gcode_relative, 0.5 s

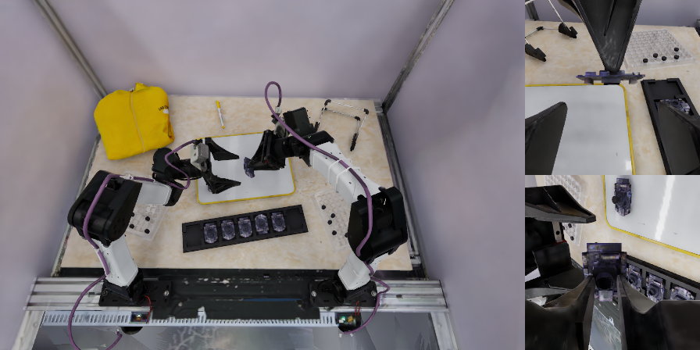R 347 -36 180, 23 73 -64, 6 -67 -74, 22. L 337 20 166, 10 -99 8, -100 -10 1, 87. Camera -82 -48 931, 46 -2 -89, 0 -100 2

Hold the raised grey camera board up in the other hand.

T1 G91 G1 X0.4 Y1.1 Z-1.0 A0.2 B0.2 C0.1 S0.0
T2 G91 G1 X1.9 Y-20.4 Z1.5 A-0.5 B0.3 C-0.1 S87.2
